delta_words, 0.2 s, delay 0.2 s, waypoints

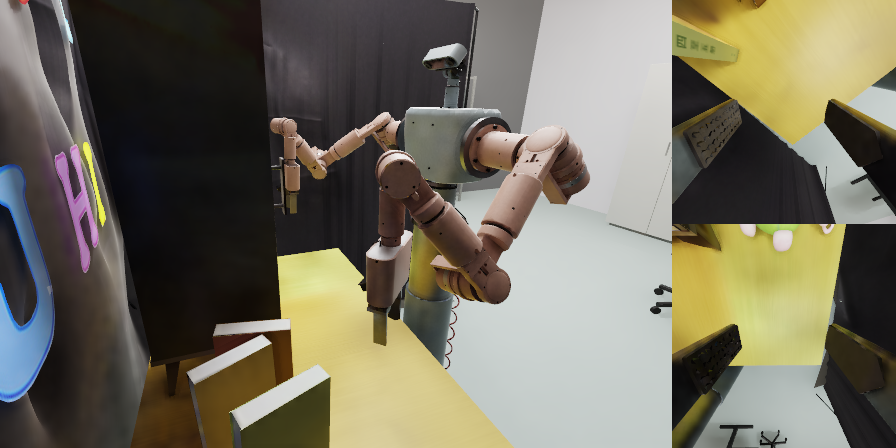R -189 418 1352, -3 100 -1, -33 0 94, 82. L 105 430 576, 2 100 0, 44 -1 90, 82. Camera 724, 0 34 94, 100 0 0

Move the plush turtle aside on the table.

R left 67 down 73 near 59 tipnear 2 cw 16 tipleft 19 L left 35 up 37 away 21 tipaway 20 cw 13 tipleft 17
